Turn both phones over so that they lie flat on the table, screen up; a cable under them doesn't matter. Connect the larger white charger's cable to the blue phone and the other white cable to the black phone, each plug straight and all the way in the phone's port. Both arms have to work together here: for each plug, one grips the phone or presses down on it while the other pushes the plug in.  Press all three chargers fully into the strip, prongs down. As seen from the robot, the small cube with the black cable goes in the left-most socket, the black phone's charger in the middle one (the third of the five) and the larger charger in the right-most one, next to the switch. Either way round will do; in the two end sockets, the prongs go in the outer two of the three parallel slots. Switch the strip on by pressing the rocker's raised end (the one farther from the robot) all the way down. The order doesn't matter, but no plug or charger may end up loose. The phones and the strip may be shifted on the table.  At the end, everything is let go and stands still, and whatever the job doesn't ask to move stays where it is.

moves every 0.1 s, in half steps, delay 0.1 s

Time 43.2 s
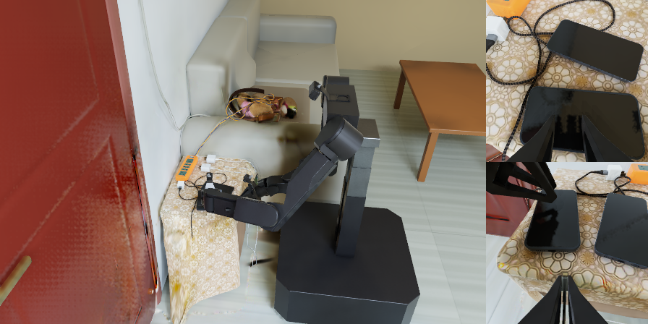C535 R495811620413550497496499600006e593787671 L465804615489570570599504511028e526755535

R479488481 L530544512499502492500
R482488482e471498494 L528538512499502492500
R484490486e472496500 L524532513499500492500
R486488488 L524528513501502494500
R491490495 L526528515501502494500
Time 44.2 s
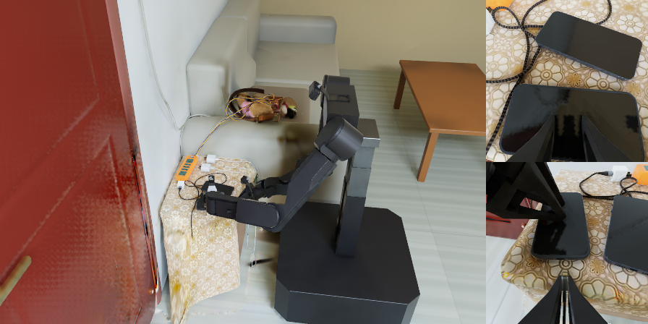C535 R493811618413550497496500600006e589786670 L468809616491570571599502511028e527757536

R496492499 L508510503
R498494498 L508510503
L508510503
L508510503
L508510503
R496500497 L508510503
R489500495 L508510503
R487500494 L508510503
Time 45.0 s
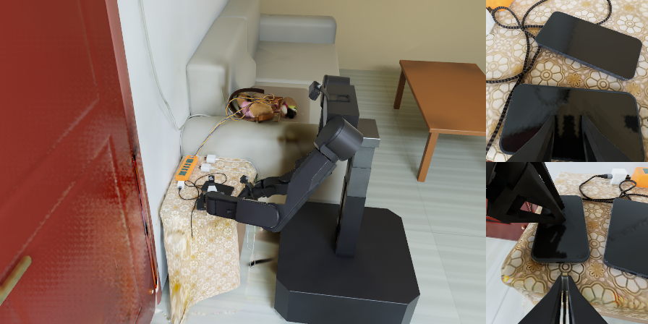C535 R492810618413549497497500600006e588786670 L468809616491570571599502511028e527757536

R491502493 L508510503
R495502495e484498502 L508510503
R499504496e486498504 L508510503
R497500496 L508510503
R500506502 L508510503
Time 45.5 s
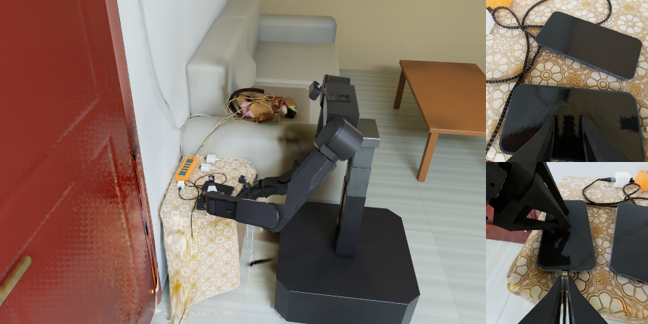C535 R490809616413548496496501600006e585786670 L468809616491570571599502511028e527757536

R503508504 L508510503
R503506504 L508510503
R501502504 L508510503
R502504502 L508510503
R502504502 L508510503
L508510503
L508510503
L508510503
L508510503
R500502502 L508510503
L508510503
R499504504 L508510503
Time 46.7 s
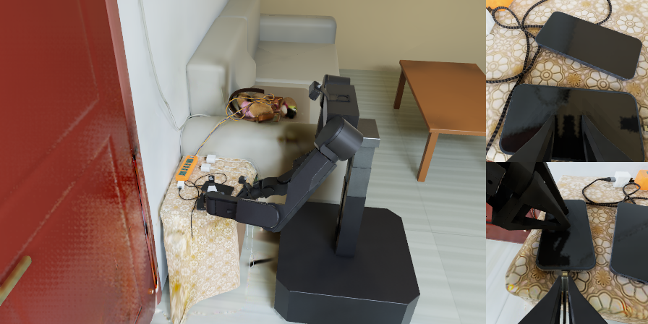C535 R490809616413548496496501600006e585786670 L468809616491570571599502511028e527757536

R499502504 L508510503
R501502504e491498509 L508510503
Re493498507 L508510503
L508510503
R496494497 L508510503
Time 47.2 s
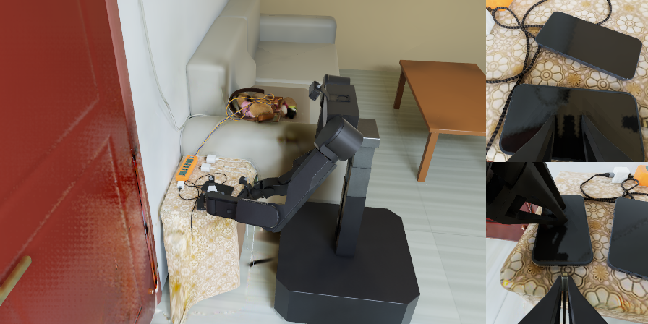C535 R491811617413549497497501600006e585786671 L468809616491570571599502511028e527757536

R496494497 L508510503
R497496496 L508510503
R499498496 L508510503
R499498496 L508510503
R500500498 L508510503
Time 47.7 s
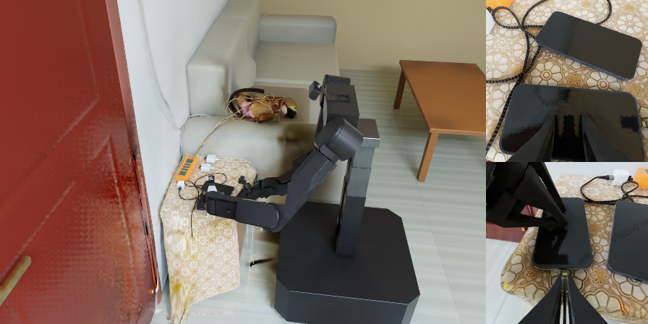C535 R490810617413549497497501600006e584785671 L468809616491570571599502511028e527757536

L508510503
L508510503
L508510503
R497500496 L508510503
R494500497 L508510503
R492500497 L508510503
R490502499 L508510503
R490502497 L508510503
R484500498e476494503 L508510503
R482496498e472494504 L508510503
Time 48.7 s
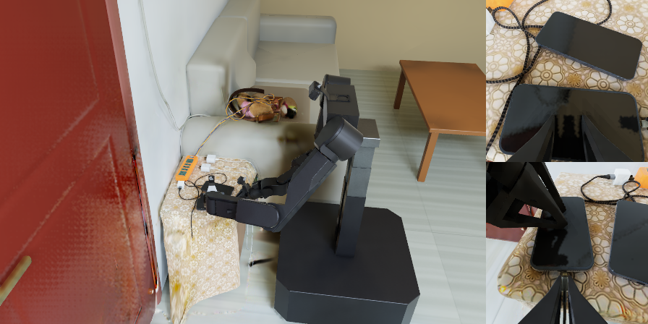C535 R489811617413549497497501600006e583785671 L468809616491570571599502511028e527757536

R480496499 L508510503
R490498503 L508510501
R492498503 L508510501
R495500505 L508510501
R495500505 L508510501
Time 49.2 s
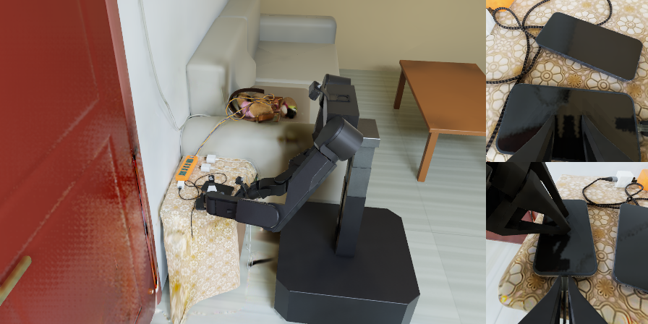C535 R487810616413549497497501600006e580784671 L468809617491570571599502511028e527757536

R497500504 L508510501
R496498503 L508510501
R496498503 L508510501
R496498503 L508510501
L508510499
R502500502500500500514 L508510501
R508500503502500500507 L508510501
R510498501500500500515 L508482501
R512496498500500500508 L508456499
R514480498500500500506 L493436493
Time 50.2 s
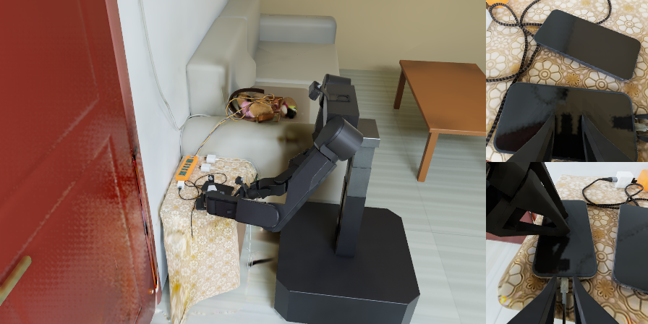C535 R487810616413549497497500600019e579784671 L469808617493572569599499511028e527757536

R516464496 L474420485505500507500
R516452496 L447420467501498508500
R514452500e488496520 L429418453499498510500
R508468503e490496517 L434432462501496510500
R502482500 L458464469501494506500
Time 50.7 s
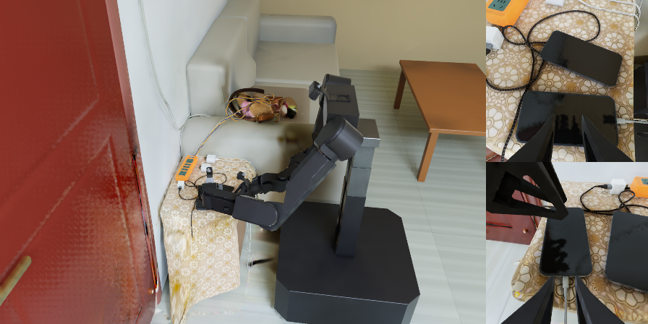C535 R489803616413550497497501600022e579784672 L466796615495571570600498508028e525754534

R506496501 L481486478
R508498501 L483488480
R508498501 L485488480
R508498499 L485486480
R506500501 L488490483
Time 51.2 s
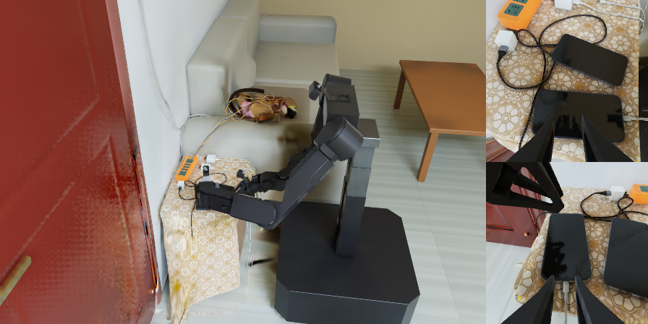C535 R488801616413549497497501600022e578784673 L463795614494571570600499510028e523752534

R504502501 L491490491
L494490499
L494492501
L494492501
L496492501
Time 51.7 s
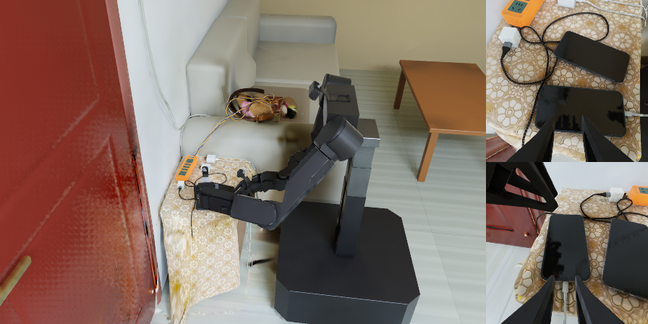C535 R488801616412548497497500600022e578784674 L462794612493571570599499511028e523752533

L496496499
L500498500
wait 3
R497500504e502500502
R487500520e506502503
R474500544498504500500e515502508
R460504578498512498500e524504511
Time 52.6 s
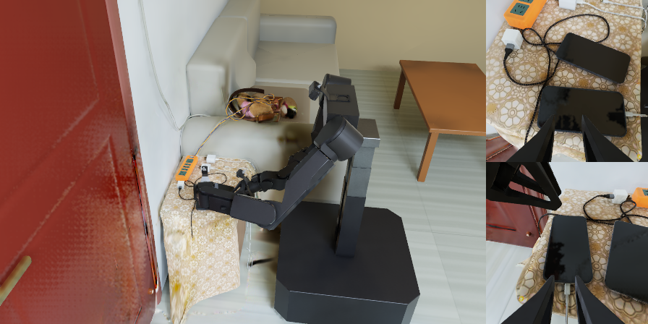C535 R487800617412548495494500600022e578784674 L462794612493571570599500511028e523751533

R457508599498512498500e530506514
R457510617498512498500e536506513
R462514638497514496500e542506515
R470514653499516496500e544506514
R481514660500516498500e544504512
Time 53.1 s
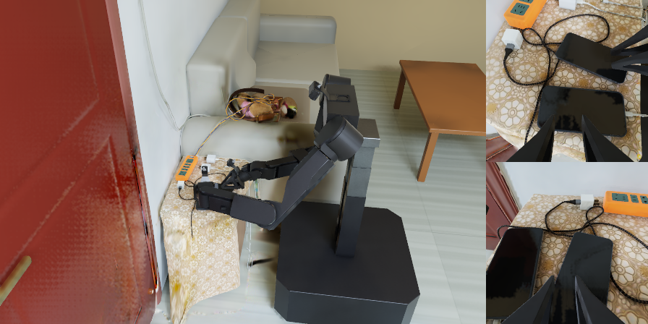C535 R476801640413549499499502600022e585785677 L462794612493571570599500511028e523751533

R495514662500516500500e546504510
R509518660500516498500e547504508
R518518649500516498500e543504504
R524514634500514498500e536502501
R527512613500512498500e532502500
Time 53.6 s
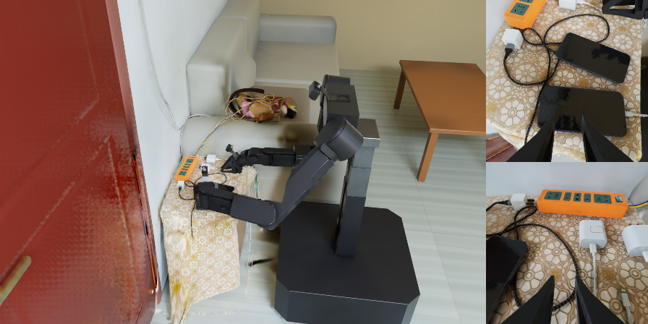C535 R475804674413549505507501600022e594786679 L462794612493571570599500511028e523751533

R528510589500510498500e526502501
R522508558500506498500e518500500
R512506529e512500498
R508506513
R507506507
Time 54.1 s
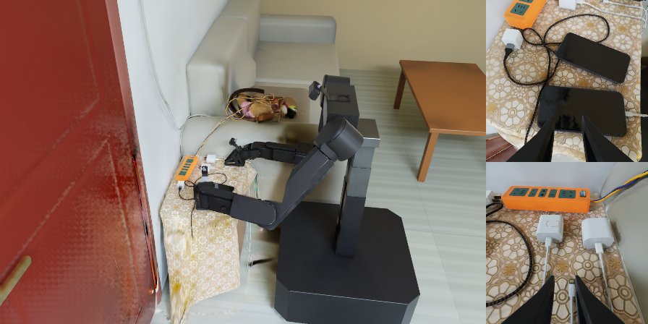C535 R478805687414550509511501599022e598786679 L462794612493571570599500511028e523751533

R507506507
R507506507
R507506507
R505504507
R503502504
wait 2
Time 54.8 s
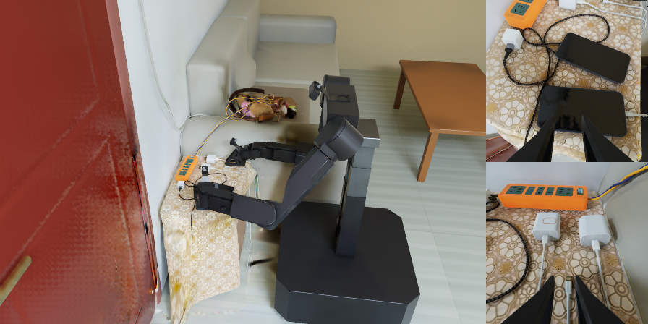C535 R479805689414550510512501599022e598786679 L462794612493571570599500511028e523751533

hold
R499514504
R495530509
R497538508
R499536508
R497520504
R497516504
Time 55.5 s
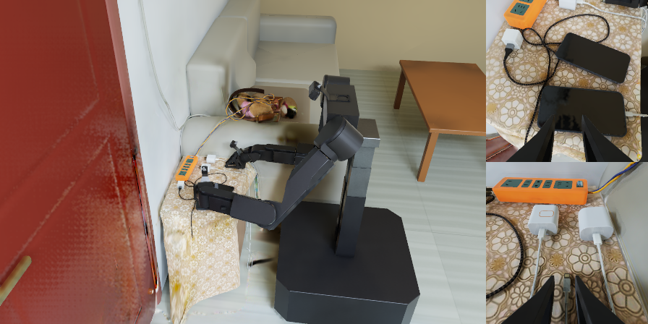C535 R479810689414550510512501599022e598786679 L462794612493571570599500511028e523751533

R497514504
R497512504
R497508504
R497506504
R499508504502500500478
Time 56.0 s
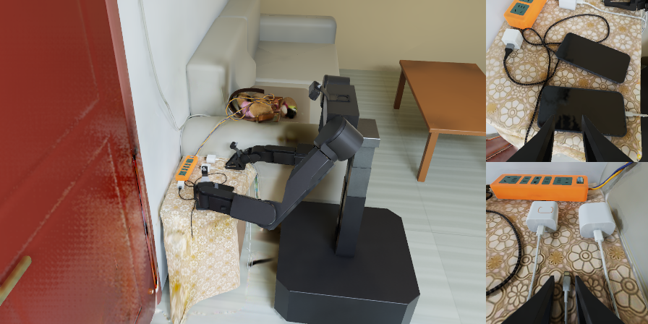C535 R479811689414550509512501599022e598786679 L462794612493571570599500511028e523751533

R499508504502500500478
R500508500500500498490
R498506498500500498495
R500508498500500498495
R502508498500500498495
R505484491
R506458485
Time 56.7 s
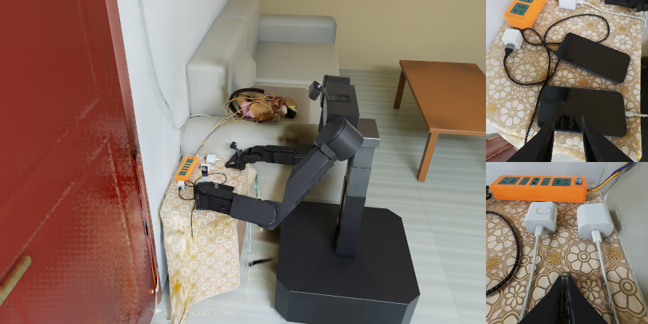C535 R479811690414550510512501599006e599786679 L462794612493571570599500511028e523751533

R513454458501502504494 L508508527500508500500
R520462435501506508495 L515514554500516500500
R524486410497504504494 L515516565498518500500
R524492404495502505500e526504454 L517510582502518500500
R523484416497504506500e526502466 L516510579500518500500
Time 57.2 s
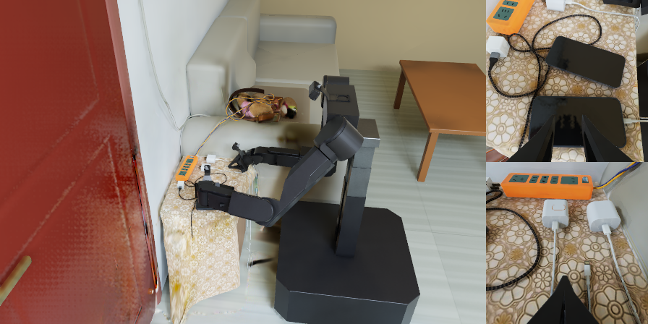C535 R484808681416552515517499598000e602787672 L465796619498571571600501502028e521751537

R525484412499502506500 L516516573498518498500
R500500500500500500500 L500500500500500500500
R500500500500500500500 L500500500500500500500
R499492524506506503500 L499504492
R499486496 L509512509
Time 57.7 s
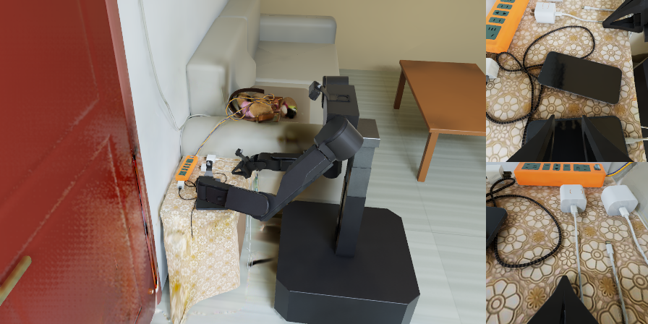C535 R488811675417553519520496598000e605787669 L466796625502571571600502495028e518750543

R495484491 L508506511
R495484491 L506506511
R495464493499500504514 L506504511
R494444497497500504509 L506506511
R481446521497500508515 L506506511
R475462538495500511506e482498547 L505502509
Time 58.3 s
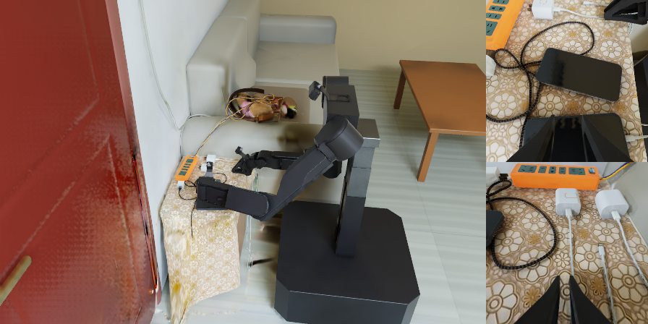C535 R488808675418554518520497598011e605787670 L466797625503571570600501495028e518750543

R472476550499502508505e479496553 L503502506
R478484549505500505509
R481494525499500504509
R485494522499500504505
R485492526
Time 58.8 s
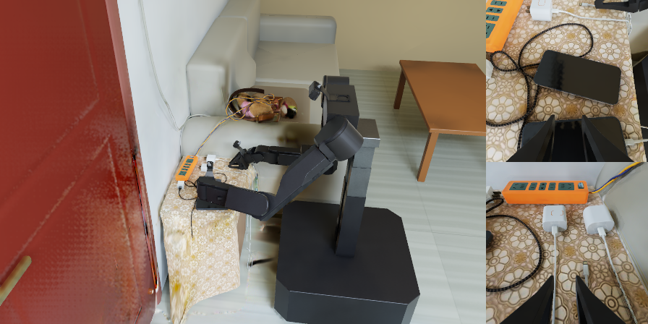C535 R484805683416551517520500598023e602786677 L466797626503571570600501494028e518750543

R488490528
R487490524501502504500
R487490520
R489490522499502504500
R489490522
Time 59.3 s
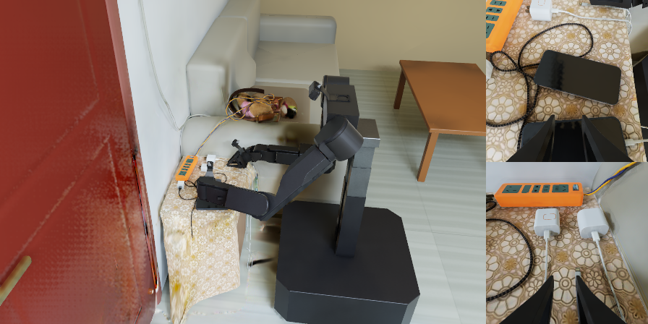C535 R482805686415551517520501598023e600786679 L466797626503571570600501494028e518750543

R492490515
R493490509
R495488507
R495488507
R495488507
R495490505
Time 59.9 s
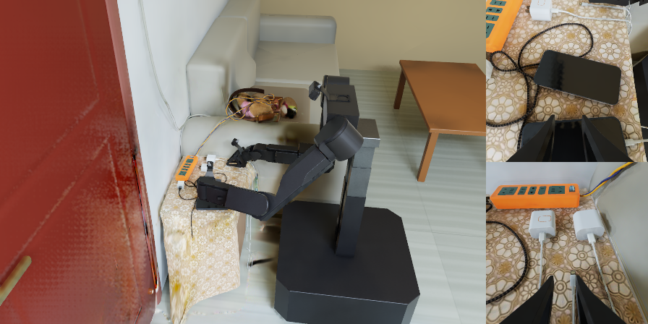C535 R481805688415550517521502598023e600786680 L466797626503571570600501494028e518750544

R497492504
R498494502
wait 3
R495510505
R491520509502504498500
R492530513501506496500
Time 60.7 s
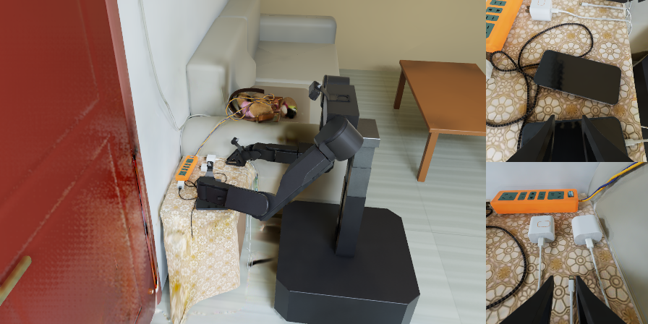C535 R480804689414549518521502598023e599786681 L466797626503571570600501494028e518750544

R495532509501504496500
R497530504501504496500
R498526502
R499522496
R501520496
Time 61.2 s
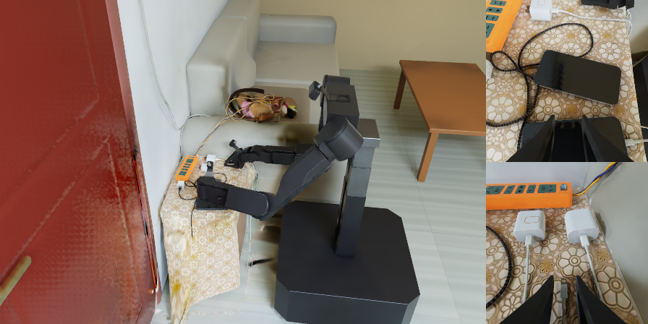C535 R478809692415549520524501597023e597786681 L466797626503571570600501494028e518750544

R501520496
R501518494
R501516494
R501512494
R501512496
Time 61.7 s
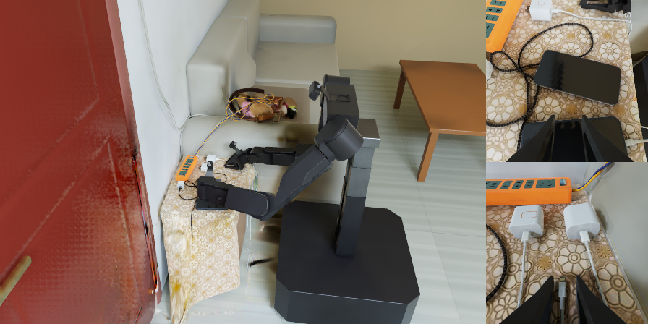C535 R478811692415549521524500597023e597786681 L466797626503571570600501494028e518750544

R503514496
R503514494
R503514494
R503514494
R503514494
R503512496
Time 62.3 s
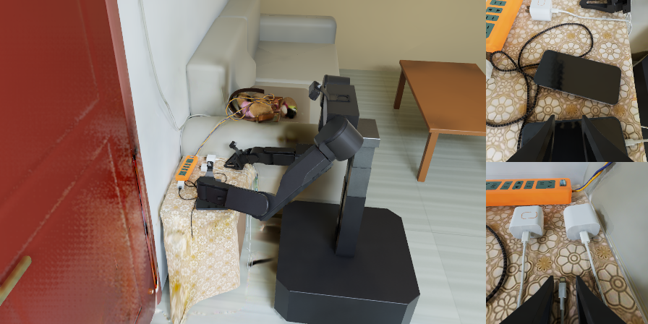C535 R478811692415548521524500597023e597786681 L466797626503571570600501494028e518750544

R503510496
R503512496
R503512496
R503504496
R503496496
R507496493499500496495
R511498492500500498495
R509502493
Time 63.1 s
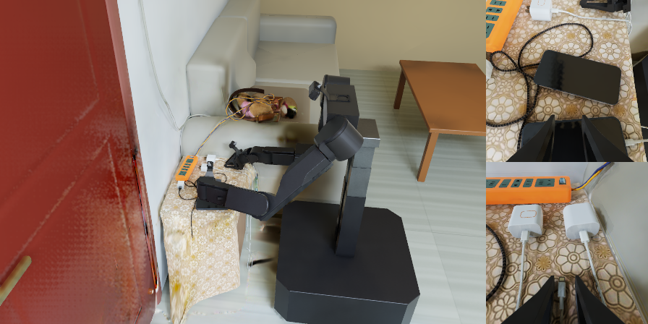C535 R479811692416550521524500597020e596786681 L466797626503571570600501494028e518750544

R503500492
R505502493
R505502491
R505500491
R505500491
R505500491
R505502491
R505502491
R505502493
R503502496
hold
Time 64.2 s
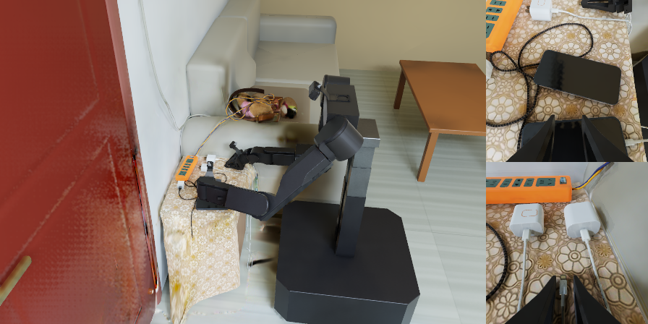C535 R479811692416550521524500597018e597786680 L466797626503571570600501494028e518750544

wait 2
R504500497
R507500495
R506500497500500500495
R502502500500500500495
R498500500500500500484
R498502498500500500487
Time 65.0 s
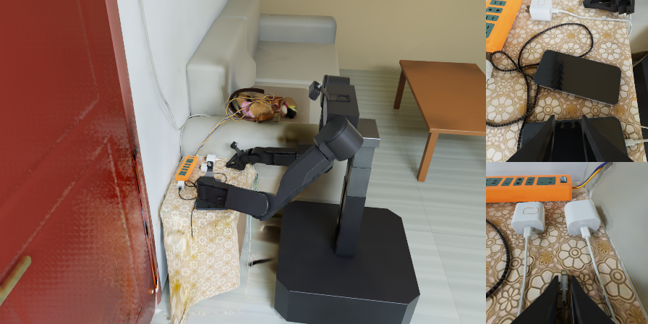C535 R480811691416550521524500597010e598786680 L466797626503571570600501494028e518750544

R498500500500500500494
R498500500500500500494
R498498500500500500494
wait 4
R498480500
R498462502
R499454494
R500450488503500506494
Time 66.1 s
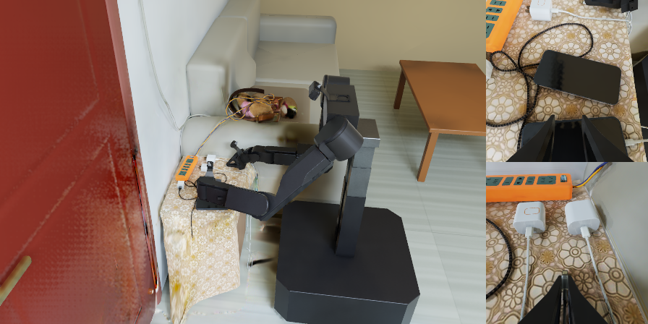C535 R481809691417552521525500597006e598786679 L466797626503571570600501494028e518750544

R511468458
R523488430499500504494
R522504439
R520506441e520502481
R521496445e518500485
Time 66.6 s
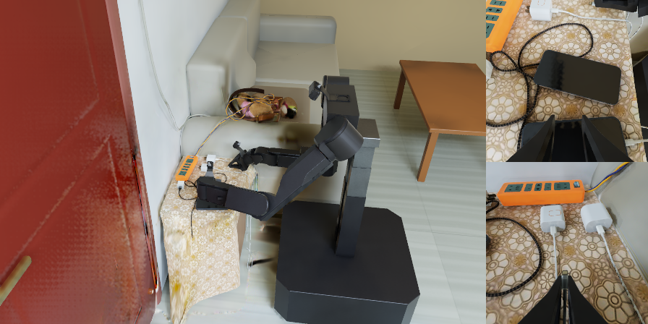C535 R484805682417551522527501596006e601787673 L466797626503571570600501494028e518750544

R516494450
R523504446500500502494
R522500439
R518502439e511500492
R521504443e510500503 L508506527500508500500
